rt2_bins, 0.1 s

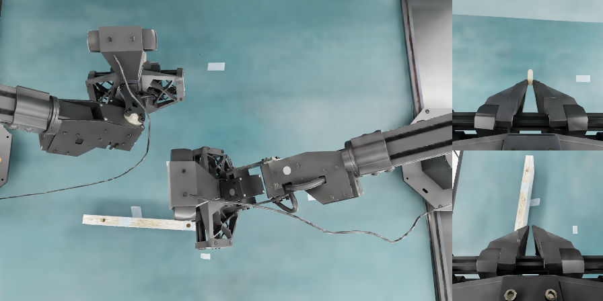R -96 56 108, -12 68 -73, 99 7 -9, 3. L 151 120 110, 76 2 -65, 4 -100 2, 6. Camera -147 12 769, 21 -5 -98, -1 -100 5

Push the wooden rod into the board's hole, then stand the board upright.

0 128 128 128 128 128 128 242 128 127 128 128 128 128 255
